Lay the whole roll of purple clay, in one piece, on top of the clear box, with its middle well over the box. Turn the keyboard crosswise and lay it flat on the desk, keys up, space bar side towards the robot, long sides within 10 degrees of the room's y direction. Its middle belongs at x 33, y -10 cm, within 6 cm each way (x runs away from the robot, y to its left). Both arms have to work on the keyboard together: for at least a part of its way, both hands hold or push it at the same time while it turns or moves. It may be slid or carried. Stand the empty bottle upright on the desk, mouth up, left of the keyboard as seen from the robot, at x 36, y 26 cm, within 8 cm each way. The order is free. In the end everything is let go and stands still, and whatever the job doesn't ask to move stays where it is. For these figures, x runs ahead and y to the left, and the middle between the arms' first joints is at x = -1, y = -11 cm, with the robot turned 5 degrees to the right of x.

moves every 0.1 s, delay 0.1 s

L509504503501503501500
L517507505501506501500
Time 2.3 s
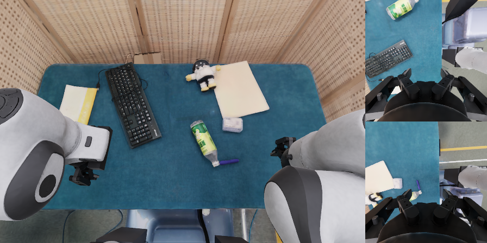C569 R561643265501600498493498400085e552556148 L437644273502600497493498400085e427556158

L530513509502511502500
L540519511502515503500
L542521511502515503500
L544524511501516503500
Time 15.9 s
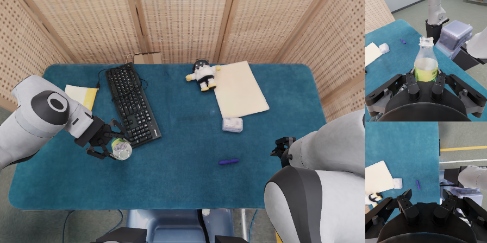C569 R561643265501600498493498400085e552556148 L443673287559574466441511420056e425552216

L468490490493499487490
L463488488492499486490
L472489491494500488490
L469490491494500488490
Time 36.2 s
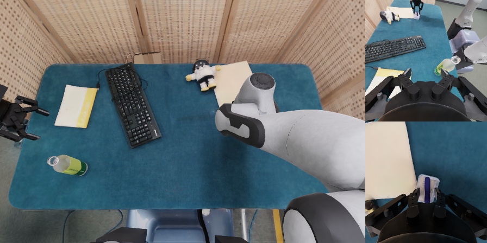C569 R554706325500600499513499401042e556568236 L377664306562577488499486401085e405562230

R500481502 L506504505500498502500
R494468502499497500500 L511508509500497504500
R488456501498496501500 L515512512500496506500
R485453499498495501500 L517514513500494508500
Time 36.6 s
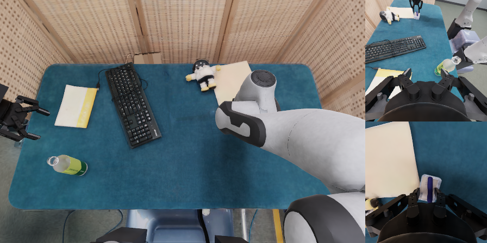C569 R553703327500600501514501401042e556567235 L378664307562578488499486401085e405562230

R474460500497494503507 L521517514500493510500
R465470501497494504507 L523518514500492511500
R457480502496493504506 L525517514501491511500
R466488501496494503500 L521512509501492509500
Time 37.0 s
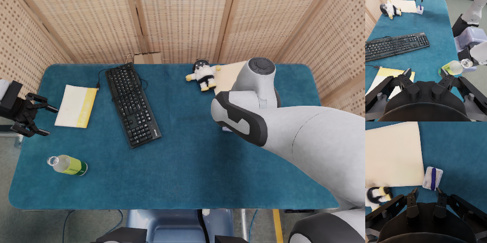C569 R545692330498600501516501401049e554564231 L382669312557582490503486401085e407562231

R465492503496494504506 L521512508501492510500
R464495506496494504505 L521512509501492511500
R459498509496494505505 L523514510501491512500
R468499507496495504500 L520512507500492510500
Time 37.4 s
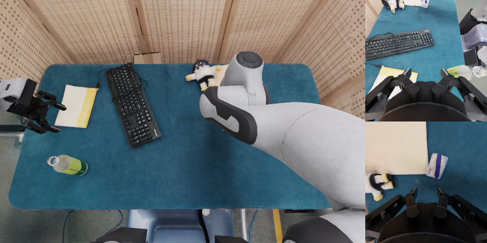C569 R534690331494600500520501402054e552565232 L387673316551586493508487401085e410560231

R465501508496495504505 L520512507500492510500
R463501509496495504505 L519513507500492511500
R458501511495495504500 L520515509501492513500
R466501509496495503500 L517512505501493511500
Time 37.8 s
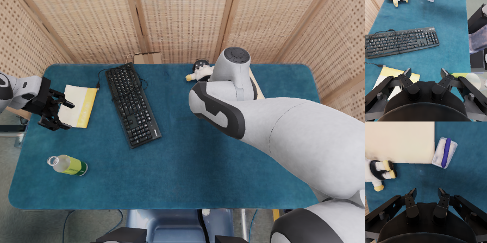C569 R523690334490599499524501403059e550567235 L393676320545589496514488402085e413560231

R464501510496496504506 L519512506500493511500
R462502510496496504506 L519513506500492511500
R458502511496496504500 L519514508501492512500
R466501509496496503500 L516512506501493510500
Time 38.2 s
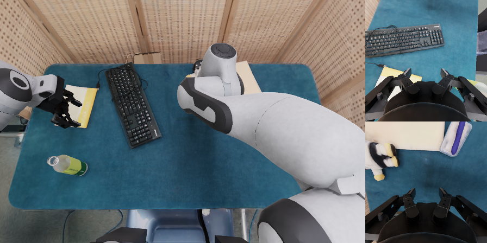C569 R511690337486599497527501404065e548571239 L398680324538593497519489403085e416560232

R464501510496497503505 L517513506501493511500
R462501511496497504505 L517514508501492511500
R457501513496496504500 L519517510501492512500
R465501510496497504500 L516514508501493510500
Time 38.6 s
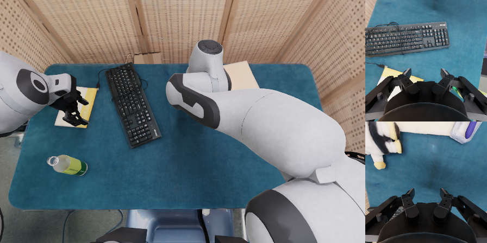C569 R500691340483598495530501405070e545575242 L403683327530595499525491403085e419560233

R463502511496497504506 L516517509501493510500
R462503511496497504506 L516520510501492510500
R457503513496496504500 L517523512501492511500
R465502511496497503500 L514520509501493509500
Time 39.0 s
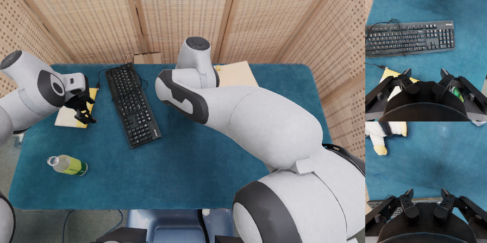C569 R489692343479598493533501406076e542581246 L408687330522597500530493405085e421561235

R463505511496497503505 L514521509502494509500
R461507512496497504505 L513522510502493509500
R460507513496496504500 L512523510502493510500
R466506512497497504500 L511521508502494508500
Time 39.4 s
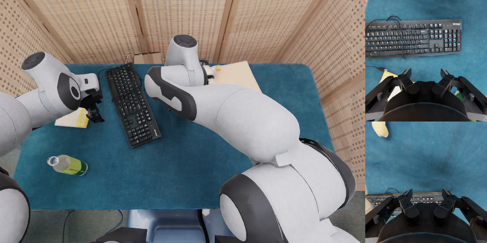C569 R478694346476597491536500407081e538588250 L413692333516599500534495406085e423563238

R472510511497497503500 L508521507502495507500
R478511509497498502500 L503519505502495506500
R483512507497498502500 L499517505502496505500
R485511506497498502500 L499515504502496505500
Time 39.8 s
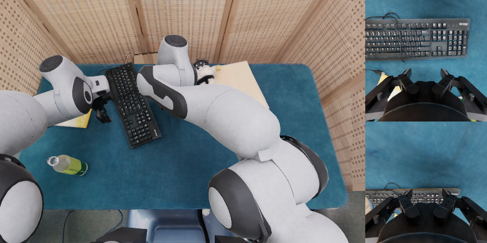C569 R469698349474596490538501407081e534595254 L416698335511599500536496407085e425565242

R488508505497498501500 L499513505502496504500
R490505504497498501500 L499511505502497504500
R491503503 L500510506502497504500
R492503503 L499509506503497504500
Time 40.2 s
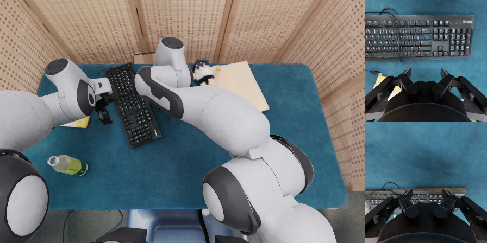C569 R466702350473596489538500408081e533601256 L416701334510599500537496407085e426566244

R492503502 L500509507503497504500
R492502502 L500509506503497503500
R495500501 L499507505502497503500
R497498500 L498505505502497503500
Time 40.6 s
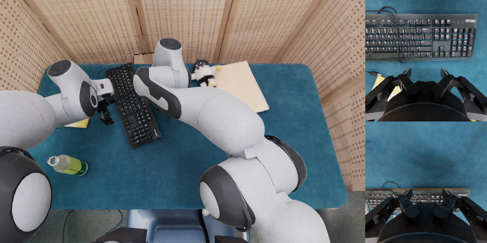C569 R464704351472595488539500408081e532604256 L417703335509600500537497407085e426567245

R499497500 L498503505502497503500
R500496500 L498502506502497503500
R500495499 L499502505502497503500
R500496499 L499502505502498503500
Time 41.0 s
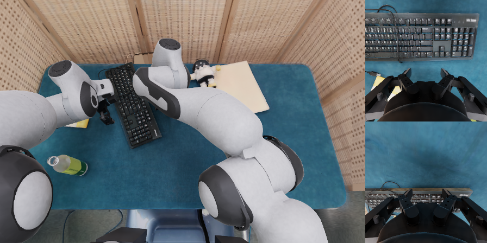C569 R463704351472595488539500408081e531605257 L417703335509600500538497408085e426567245

R500496499 L499502504502498502500
R500498500 L500502502
hold
hold
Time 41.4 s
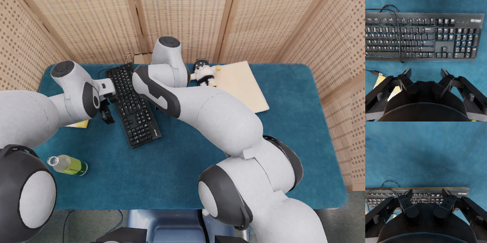C569 R463703351472595487540499408081e531605257 L417704336507600502540499408085e427568245

hold
hold
hold
hold
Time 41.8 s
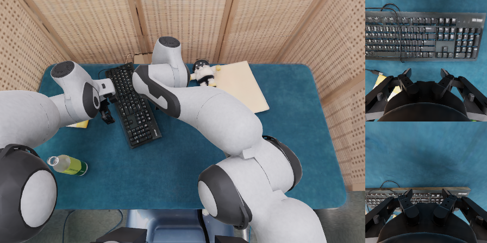C569 R463703351472595486540498408081e531606257 L416704336507600502540500408085e427568246

hold
R501503500 L501503499
R500506500 L501506499
R500514500501500501500 L501513499
R499520500 L502520500
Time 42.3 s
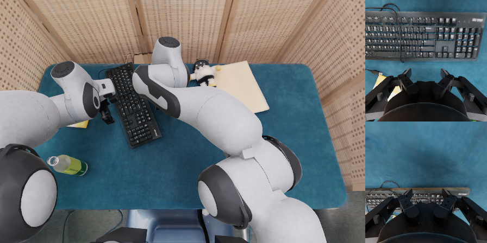C569 R463704351473595486540498408081e531606257 L416704336507600502540500408085e427568246

R499526501 L502525500
R498528503 L503528501
R497526504503499501500 L504525502
R497521505503499501500 L505522503
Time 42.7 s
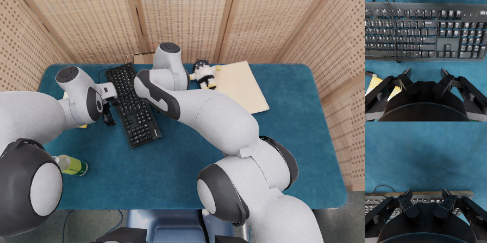C569 R464710349473595485539497408081e531609258 L416711336506600502540500408085e427571249

R496518505504499501500 L506518505
R495517506504499502500 L507516506
R494515505503499502500 L508513508
R493513504503499501500 L510511509
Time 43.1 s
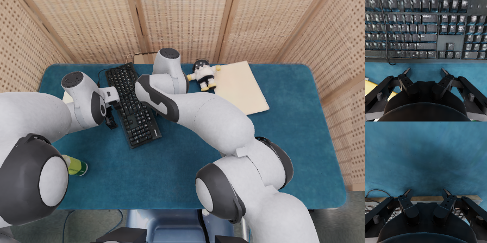C569 R463715349473595486539497408081e530612258 L416716335505600502540500408085e427573251

R493511502503498501500 L510508510
R492510501503498501500 L512506510
R491510500502499501500 L513506510
R490510499502499502500 L513506510
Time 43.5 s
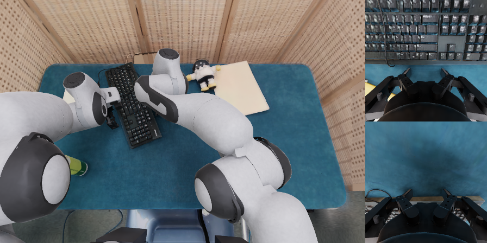C569 R462716350473595486539498408081e530613258 L417717336505600502540500408085e427574252

R489510498 L513506509
R489509498502499502500 L512506509
R488509497501499503500 L512505508
R488509497501499503500 L513505508
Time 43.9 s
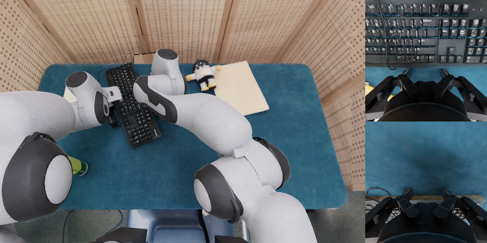C569 R461716349473595486540498408081e529613258 L418717337505600503539500408085e428574253

R488508497501499503500 L513504508501499497500
R488508497501499503500 L513504508501499497500
R486507496501499503500 L513503508501499497500
R484507495501499504500 L514503508501499497500
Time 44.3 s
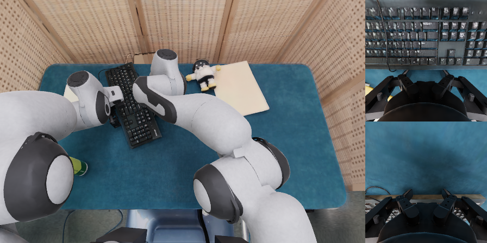C569 R460716349472595486540498408081e529613258 L420717337505600503539501408085e428574253

R482506493500499504500 L516502509501499497500
R479506492500499504500 L518502510501499496500
R476505490500498505500 L521501511501500496500
R472505488500498506500 L525501513502500496500
R469505487499498506500 L527501514502500495500
R467505485499498507500 L530500515502500495500
R464504484499498507500 L532500516502500495500
R461504483499498508500 L534500517502500495500
R459504481498497508500 L537500518503500494500
R458504481498497508500 L538499518503500494500
R458504481498497508500 L538499518503500494500
R458504481498497508500 L538499518503500494500
R458503480498497508500 L538499518503500494500
R458503480498497508500 L538499518503500494500
R458503480498497508500 L538499518503500494500
R458503480498497508500 L538499518503500494500
R458503480498497508500 L538499518503500494500
R458503480498497508500 L538499518503500494500
R458492481499497508500 L538489519503500494500
R457481482499497509500 L538479520503500494500
R459470480499496509500 L540469517503499495500
R462461477498495509500 L543458514504498495500
R471457469497491509500 L551453502504495495500
R480457458496487509500 L560450490503492495500
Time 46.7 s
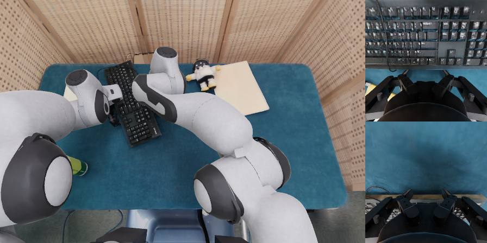C569 R460712351471595487540500408081e530611258 L419714338505600504540502408085e428573251

R479467456495488509500 L559459489502493495500
R484475449494487508500 L563464482502492495500
R487481444494485508500 L565469478503490495500
R485484444494485508500 L562473479504490496500
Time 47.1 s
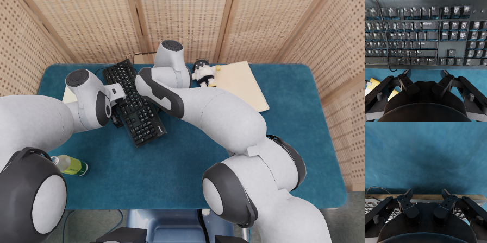C569 R465705348471594485547500412081e534604257 L425707333505600505547502412085e431567245

R488486441494484509500 L564474478505489496500
R491487438494483509500 L565475477506488496500
R488487441494484509500 L561475483507490496500
R489488439493484509500 L561475483507489496500
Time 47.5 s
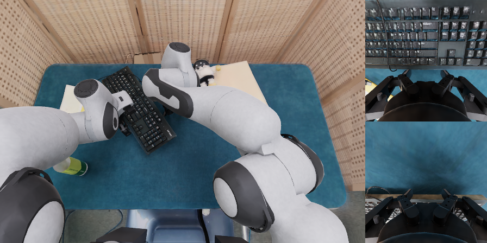C569 R471705342471594479557499418081e538599256 L434707322504600504557501418085e434562239

R491488437493483509500 L561474483508488496500
R487488440493484508500 L556474489508490496500
R490488437492483508500 L557474488508489496500
R492488435492482508500 L558473488508488496500
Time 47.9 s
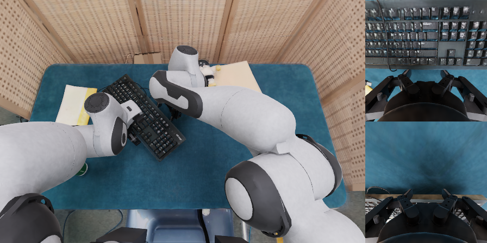C569 R478705336472592474566499425081e543594255 L443706311504600505566501425085e437559233

R489489438492484507500 L553473494509490497500
R492489435492483507500 L555473494509489497500
R494490433491483507500 L556473494509488497500
R492490436491484506500 L552473499508489497500
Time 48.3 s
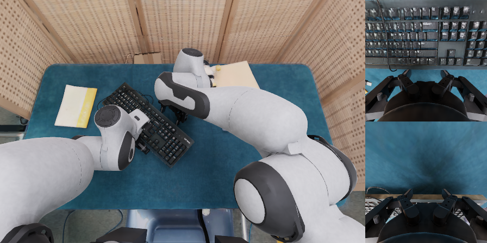C569 R483705329473591469575499433081e546591254 L451706301503600505575501434085e439556227

R495490434491483506500 L554473499508489496500
R497490432491483506500 L555472499509488496500
R494491436491485506500 L549472505509490496500
R497491433490484505500 L551472503509489496500
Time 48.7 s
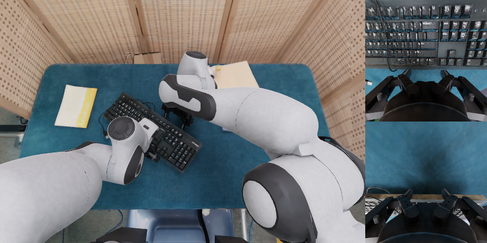C569 R488705323476590464582499443081e548588252 L460706291501600503582501443085e441555222

R499491431490483505500 L553472503509488495500
R496491434490485505500 L548473508509490495500
R499492432490484505500 L550474506508489494500
R501492430489484504500 L551474505508488494500
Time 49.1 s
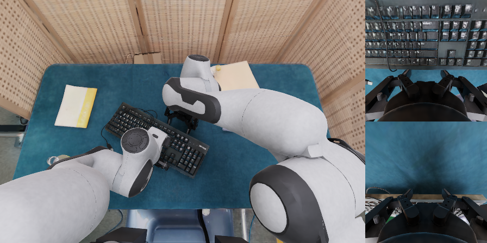C569 R492705317479589459588499453081e550585251 L468706282500600502588501453085e443553218

R500492433490485504500 L547475509508489494500
R503493430490484503500 L549476506507489494500
R505493428490483503500 L551477504506488494500
R503493431491485503500 L546477509506489494500
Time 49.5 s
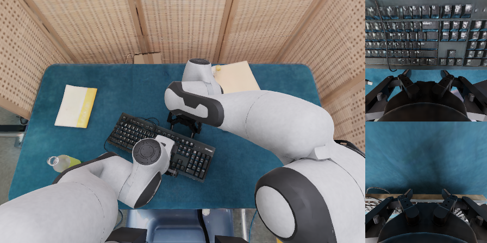C569 R496705311483588456593499462081e552583250 L476706274500600501593500463085e444552215

R506494429491484503500 L548479507506488494500
R508495427491484503500 L549481504505487494500
R505495431491486502500 L542481510505490494500
R507497429491486502500 L543484509504489494500
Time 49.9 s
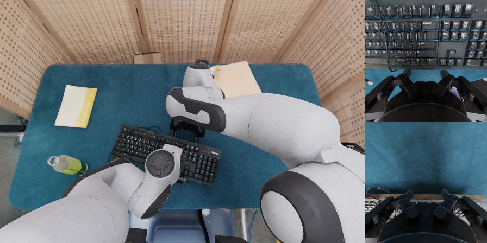C569 R500706305488588453596499473081e552581248 L485706266500600499596500473085e446552213

R509500428491485502500 L543486508503488494500
R510503428492484502500 L544490507503487494500
R512506427492484502500 L543494507502487494500
R508505435492488502500 L535493516503490495500
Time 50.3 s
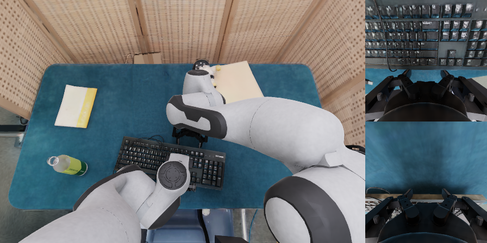C569 R504707298494587451599498483081e553578246 L492707258500600498599499483085e448552211

R508507439493489502500 L531497521503491495500
R508508443493490502500 L529499525503492494500
R507505446493491502500 L527498529504493494500
R507506448493492502500 L525500531504494494500
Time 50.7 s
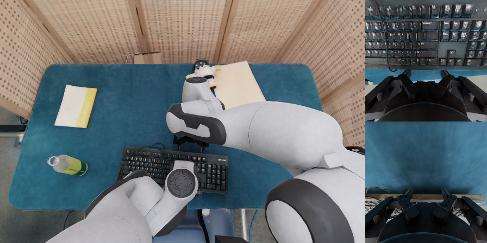C569 R505710294497587450599498490081e553578245 L496709252500600495599500490085e451553212

R507507449493493502500 L523501532505495494500
R506508450492493502500 L522502534505495494500
R506509451492494501500 L520503535505496494500
R505509452492494501500 L519503537505496494500
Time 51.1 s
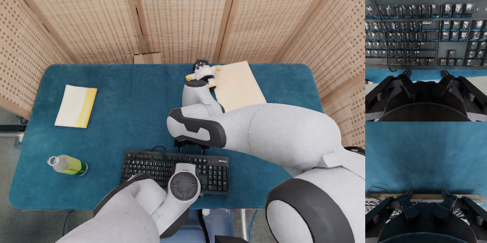C569 R506713292498587451600498492081e553578245 L498712251500600495600500492085e453554213

R505511453492495501500 L518503538505496494500
R505511455492495501500 L517502537504497495500
R505511456492495501500 L516501535504497495500
R505510457492496501500 L516499535504497495500
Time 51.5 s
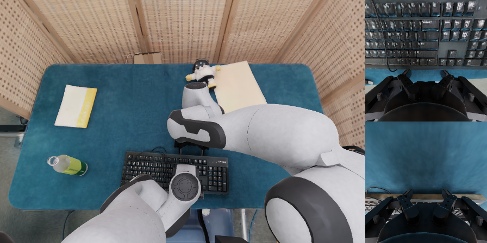C569 R506714292498587451600498493081e553578246 L498715250500600495600500493085e456556216

R505508457492496501500 L515497535505497495500
R505506458492496501500 L515495535505497495500
R505506458492496501500 L515494535505497495500
R505506458492496500500 L515494535505497495500
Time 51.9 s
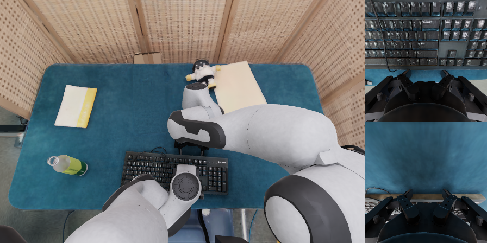C569 R506715292498587451600499493081e553579246 L498716250500600494600500493085e457556217

R505506458492496500500 L515494535505497495500
R505506458492496500500 L515494535505497495500
R505506458492496500500 L515494535505497495500
R505506458492496500500 L515494535505497495500
R503507459492496500500 L512496535505497495500
R500509461493496500500 L509497534505497495500
R500508470495497501500 L506499526503498496500
R500508479497498501500 L504500518502498497500
R500506489500499501500 L501500509500498499500
R501504500502500502500 L499500499498499500500
R501499502 L499495497
